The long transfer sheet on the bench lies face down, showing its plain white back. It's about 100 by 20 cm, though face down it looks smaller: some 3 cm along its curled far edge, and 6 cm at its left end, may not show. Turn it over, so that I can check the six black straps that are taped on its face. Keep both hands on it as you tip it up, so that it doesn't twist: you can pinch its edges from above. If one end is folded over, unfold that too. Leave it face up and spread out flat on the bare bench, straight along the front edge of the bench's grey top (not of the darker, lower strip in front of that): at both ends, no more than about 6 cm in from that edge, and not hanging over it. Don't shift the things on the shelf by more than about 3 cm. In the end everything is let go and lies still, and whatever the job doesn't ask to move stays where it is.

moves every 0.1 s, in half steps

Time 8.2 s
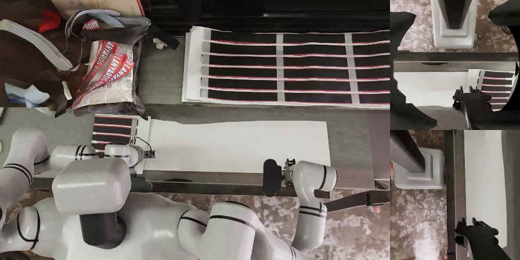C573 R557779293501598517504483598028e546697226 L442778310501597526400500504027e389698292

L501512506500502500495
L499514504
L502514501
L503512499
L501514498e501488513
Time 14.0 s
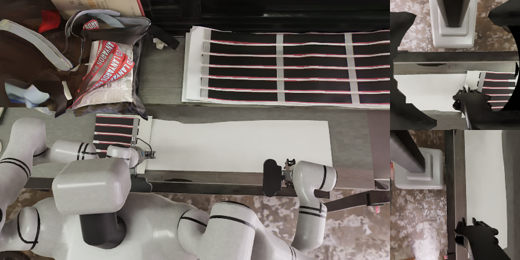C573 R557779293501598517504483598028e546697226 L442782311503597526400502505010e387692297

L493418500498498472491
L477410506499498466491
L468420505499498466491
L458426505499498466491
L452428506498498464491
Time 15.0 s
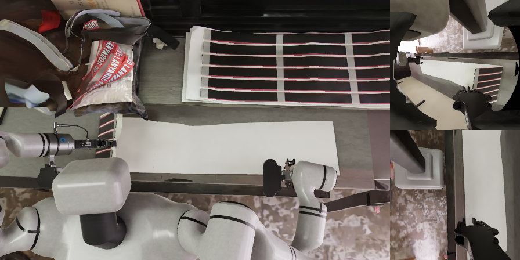C573 R557779293501598517504483598028e546697226 L423742310557579521418557507009e333653270

L410462518500492500492
L419468512499490502492
L448480508497492501492
L444492500497494505492
L434488501498498506492
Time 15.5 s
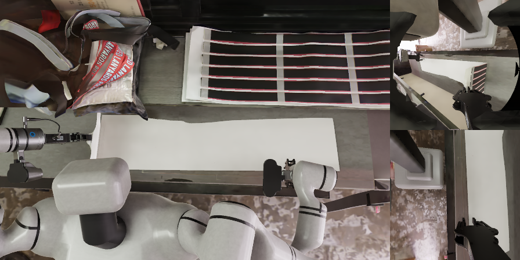C573 R557779293501598517504483598028e546697226 L408735313556580523417556506009e331639259

L420488501497496508492
L445494499497494505492
L446500497497496508492
L435500499499500512492
L420502501498498513492
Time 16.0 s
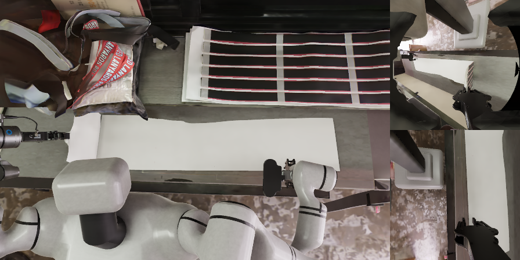C573 R557779293501598517504483598028e546697226 L392733313549584524413550505009e331635252

L448502498499498509492
L450510499499498509492
L437514500500500510492
L424518501499498512492
L452512499497496508492
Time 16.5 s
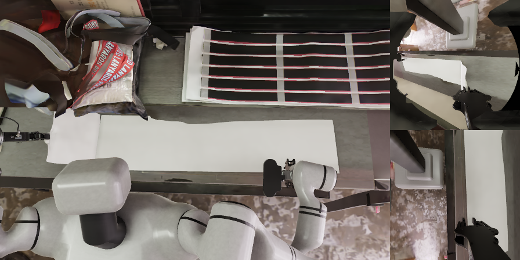C573 R557779293501598517504483598028e546697226 L377736314542588524409542504009e331635249

L457518499498498506492
L444528500500500507492e494528491
L434536501500498510492
L461524497
L464528500499500504492
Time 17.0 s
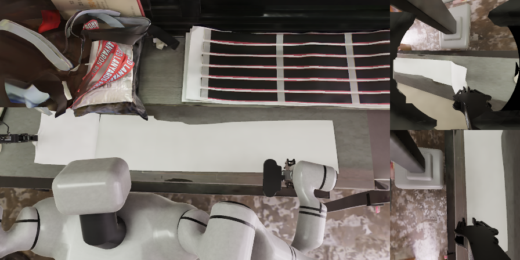C573 R557779293501598517504483598028e546697226 L364742314536590525407536504009e330639248

L451540500498500506492
L444550500500500507492
L467532502
L473536501499498504492
L464550502500498507492
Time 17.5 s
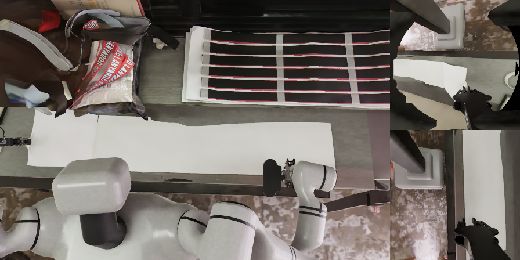C573 R557779293501598517504483598028e546697226 L353752314531592524405531504009e329647249

L459558503500500507492
L476536503
L482542502499500504492e500540500
L476558503500500507492
L479564503501500506492
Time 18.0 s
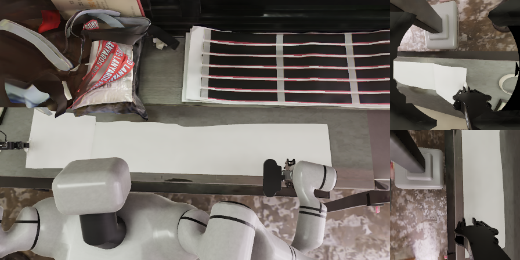C573 R557779293501598517504483598028e546697226 L346765315525594524403525504009e329657250

L489544502502500504492
L494538501
L494538501501500503492
L496536502
L498528503
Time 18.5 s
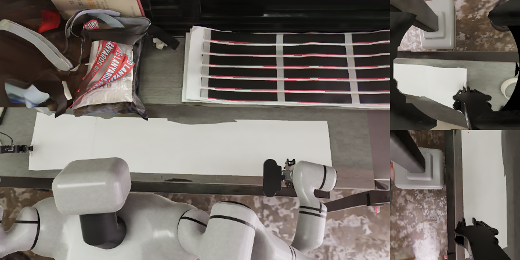C573 R557779293501598517504483598028e546697226 L344775315523594525403522504009e330664251

L498522503499500502492
L499518502
L501514503
L499514502
L497516501502500501492
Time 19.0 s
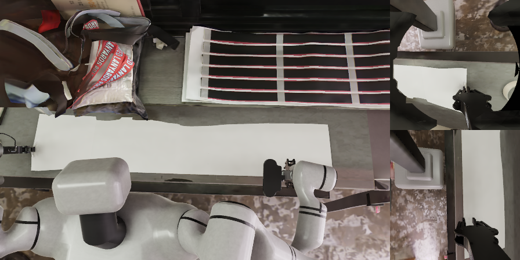C573 R557779293501598517504483598028e546697226 L343779315522594524402522504009e331667252

L497516501
L498510499
L498504499
hold
hold
hold
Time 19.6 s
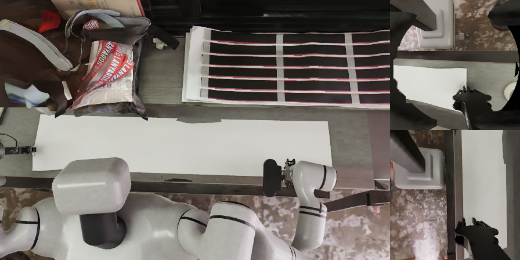C573 R557779293501598517504483598028e546697226 L343781315522594525402521504009e331668252

hold
hold
hold
hold
hold
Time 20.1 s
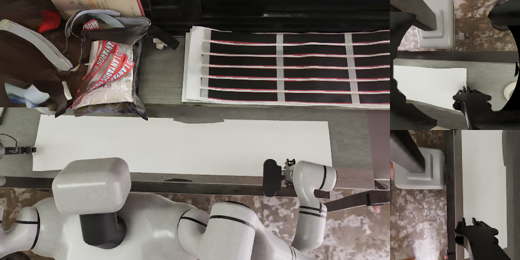C573 R557779293501598517504483598028e546697226 L343781315522594525402521504009e331668252

L500500500500500500520
L500498500500500500520
L500494500500500500515
L500490500
L511488495504514501500
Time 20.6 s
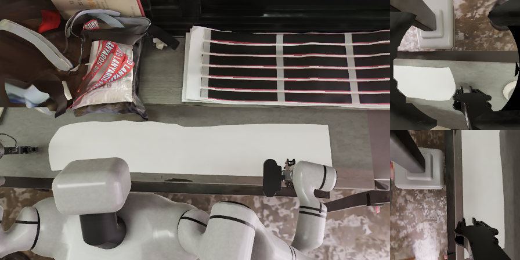C573 R557779293501598517504483598028e546697226 L343780315522594525402521507027e331668252

L521486488511528502500
L524484483511532502500
L522484481511532502500
L523486484511532502500
L524488483509532501500
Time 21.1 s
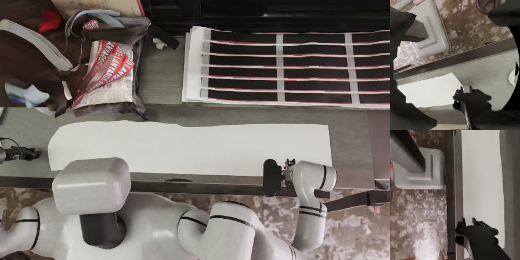C573 R557779293501598517504483598028e546697226 L349776312527592527409516538027e331667246

L526490484510532500500
L526492484510532500500
L528496480509532501500
L529498483510532500500
L527500485510534500500e507518483
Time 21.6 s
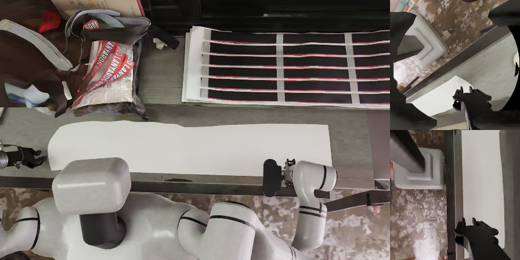C573 R557779293501598517504483598028e546697226 L355775308535590526426509566027e331668242

L526502484510532500500
L526502484511532502500
L527504482509530501500
L527502485510532500500
L526504484510532500500
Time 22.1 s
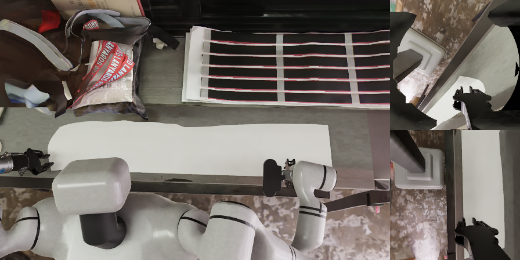C573 R557779293501598517504483598028e546697226 L362776304541588524450500587027e333672240

L525504485511532502500
L525504485511532502500
L526504486510534500500
L525504485510534500500
L524504490509530501500
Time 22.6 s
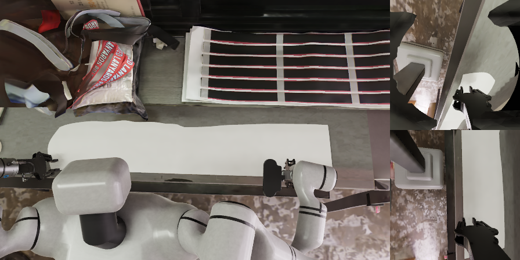C573 R557779293501598517504483598028e546697226 L367777300546587519479490597027e334674240

L520504492509524501500
L518502491507520500500e508514496
L512500493503510499500
L512500493503510499500
L513500495504516501500
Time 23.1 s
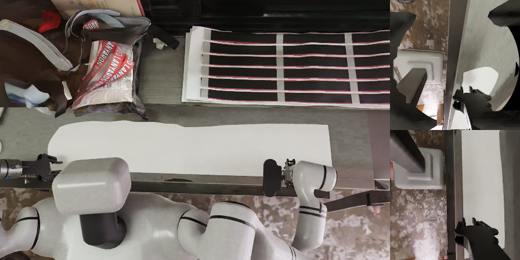C573 R557779293501598517504483598028e546697226 L370778298548586516494485599027e335677239

L515502493504518501500
L516502494506518499500
L511500495503510499500
L504500498
hold
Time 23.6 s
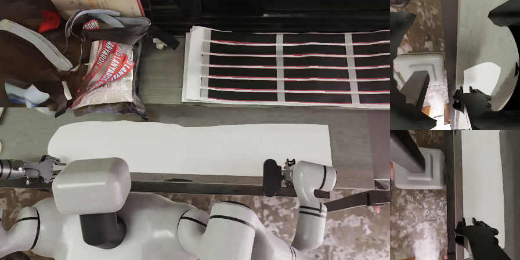C573 R557779293501598517504483598028e546697226 L373778297549586514503482598027e335677240

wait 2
R500504490 L500504500
R500506483 L503508499
R499508480 L501510498
R499506487 L500506500
R500508493500500500495 L500508500
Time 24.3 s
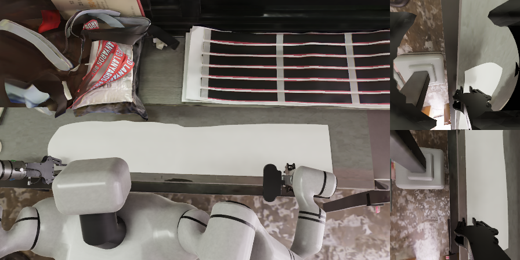C573 R557780289501598517504483598027e544696224 L373780297549586514503482598027e336678240

R499512497500500500495 L500512500
R499514497 L500514500
R501514498 L499512502500500500495
R500512500 L501512503500500500495
R500508500500500500476 L499508502500500500474
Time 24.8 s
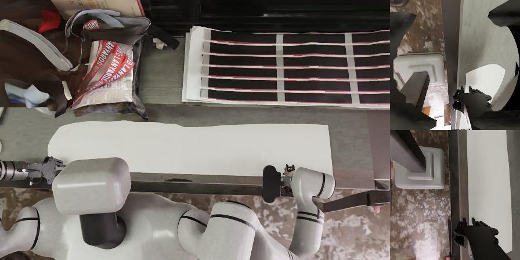C573 R557783289501599517504483598018e543697223 L373783297549586514504482598017e336680241

R499502502500500500476 L500504500500500500477
R500500500500500500488 L500500500500500500489
R500500500500500500492 L500500500500500500492
R500500500500500500492 L500500500500500500492
R500500500500500500492 L500500500500500500492
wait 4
R500472493 L500472493
R500446483497500501492 L500444483497500501492
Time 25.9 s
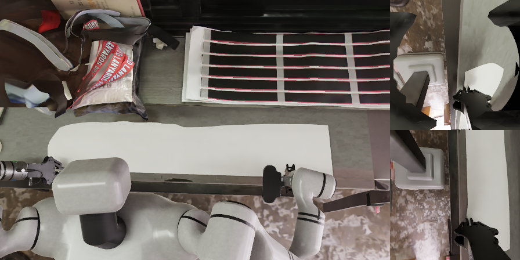C573 R557779288501599517504483598009e544696223 L373779296549586514503483598009e336678240

R500432476 L498430474494502501492
R501428474494498501492 L498426472494502501492
R500414471490498500492 L497412469492502502492
R499402470487498501492 L498402464487500501492
R500398471486498500492 L497398466487502501492
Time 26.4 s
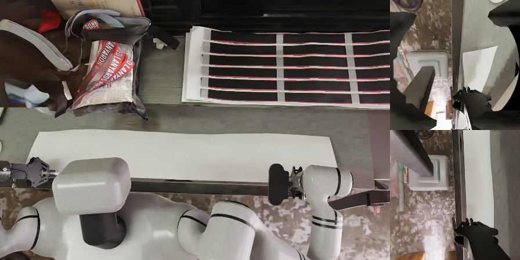C573 R557758282500600510506490599009e553686222 L373757290549587507503490599009e331661236

R500400471486496500492 L496400463487502501492e493428488
R500406471488496499492 L496408463487502501492e500434486
R502414470488498499492 L499416458487502501492
R501436474491498499492 L498436467490502500492
R500454483496496499492e522438493 L498456472492500502492
